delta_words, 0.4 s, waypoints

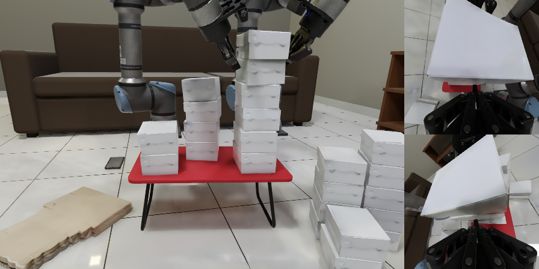R 102 23 811, 49 73 48, 9 50 -86, 0. L 248 20 827, -48 84 26, -10 -34 93, 1. Camera 569, 0 28 96, 100 -1 0

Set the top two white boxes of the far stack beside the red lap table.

R right 4 away 1 tipaway 0 open 1 L left 5 tipaway 0 close 1
